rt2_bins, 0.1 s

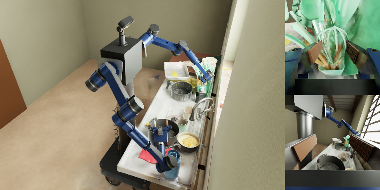R 355 -261 464, -32 94 15, 94 30 17, 72. L 504 676 330, -5 91 -42, 100 5 -1, 53. Base. Camera 657 -1289 1397, -32 76 -56, 92 39 0

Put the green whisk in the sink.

0 128 128 128 128 128 128 0 128 128 128 128 128 128 113 128 128 128
